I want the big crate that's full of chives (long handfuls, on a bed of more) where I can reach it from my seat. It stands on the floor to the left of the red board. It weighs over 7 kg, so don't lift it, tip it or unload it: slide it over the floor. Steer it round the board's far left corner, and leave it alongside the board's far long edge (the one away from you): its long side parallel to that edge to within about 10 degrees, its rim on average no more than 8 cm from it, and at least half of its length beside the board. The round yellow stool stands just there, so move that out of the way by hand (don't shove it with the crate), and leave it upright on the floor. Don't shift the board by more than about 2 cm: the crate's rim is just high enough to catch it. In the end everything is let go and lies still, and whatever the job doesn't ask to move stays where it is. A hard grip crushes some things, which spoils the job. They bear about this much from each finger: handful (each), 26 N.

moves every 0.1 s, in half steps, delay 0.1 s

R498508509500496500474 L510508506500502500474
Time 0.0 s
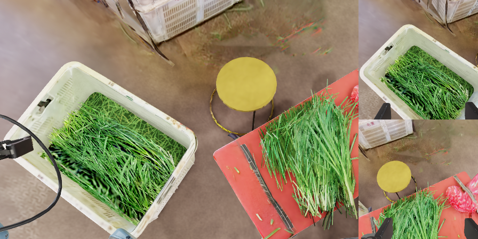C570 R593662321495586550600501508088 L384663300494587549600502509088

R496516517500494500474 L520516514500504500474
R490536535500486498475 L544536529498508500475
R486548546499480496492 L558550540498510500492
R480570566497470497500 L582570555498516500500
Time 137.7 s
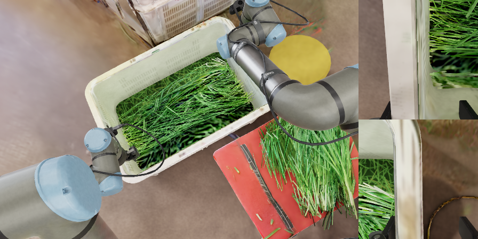C570 R531799438493599512589501545077 L410798311499600498589502545077

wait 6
R496498499 L496502499
R493498495 L493504497
R488500494 L491504496
R487500495 L490506494
R494500499 L495504497
R502498502 L502502500502500500500
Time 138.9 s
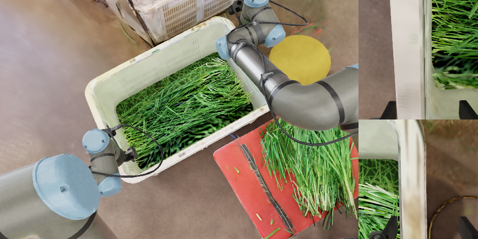C570 R530799438492599512589501545077 L408798311499600498589502545077

R507496503 L506498501
R512496506502498498500 L509498502504498499500
R512494508 L509496504
R514494509 L512496506
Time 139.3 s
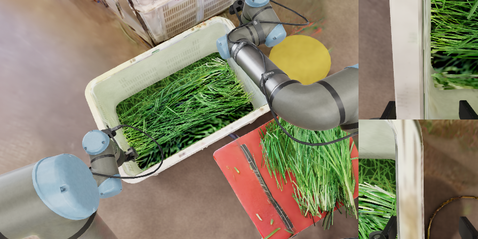C570 R532799438493599512589500546077 L409798311499600500589501546077

R514494509 L514496507
R517496511 L516498509
R521498512 L516498509
R524498513 L517498511
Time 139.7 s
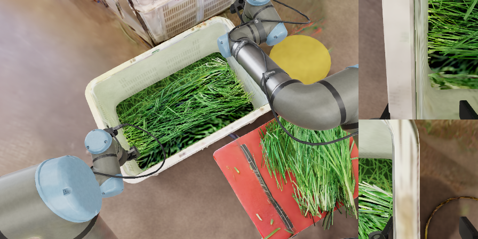C570 R532798439493599512588501547078 L411797311499600499589501546078

R524494515 L515498513
R531490520 L513498511
R534490521 L514496515
R524496513 L510498508
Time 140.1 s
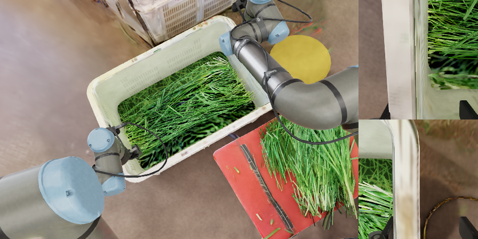C570 R534798440493599512588501547078 L413797312499600499589501546078

R527492518 L512498509
R531490520 L510498508
R529490520 L512498509
R531492518 L510498508
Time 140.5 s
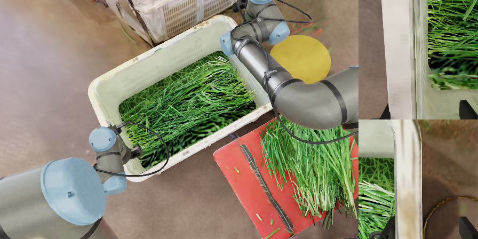C570 R535799440492599511588501547078 L414797313499600499589501546077

R529492518 L510498510
R531490520 L510500508
R529490520 L510498508
R529488520 L510500506
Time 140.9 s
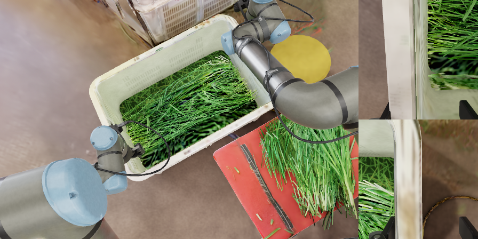C570 R536799441492599511588502547078 L415797314499600500589501546078

R527490518 L510500506
R528490516 L507500505
R527488518 L510500506
R500500500500500500500 L500500500
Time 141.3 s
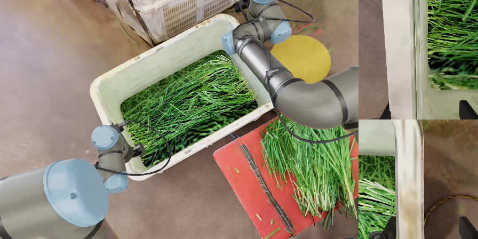C570 R537799441492599511588502547078 L416796314499600500589501546077

R500500500 L500500500
R495502497 L495498497
R495504495
R495504497
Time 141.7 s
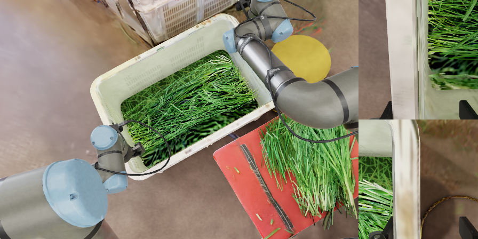C570 R537799441492599511588502547078 L416796314499600500589500545077

R497504497
hold
hold
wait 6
R493492497502500500510 L493492495500500500510
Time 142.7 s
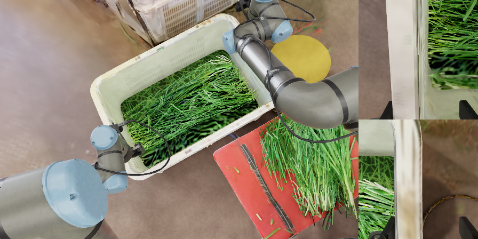C570 R537799441492599510588502547078 L416796314499600500589501545077

R486484493502500500510 L486484493500500500510
R488456491500500500510 L486454493500500500510
R495432489 L491432496
R507394484 L496392499
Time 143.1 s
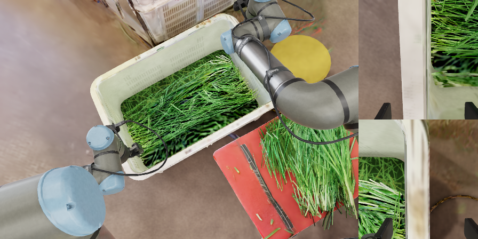C570 R535792439492599511588502547088 L414789313500600500589501545087

R511372483 L498372500
R512368483 L501364504
R513380485 L501378504
R512414489 L501412504
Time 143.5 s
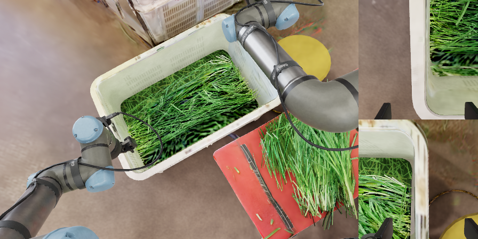C570 R536772437492599511588502547088 L413769313500600499589501545087

R508438492 L500436502
R505474497 L500472502
R504486499 L500486502
hold
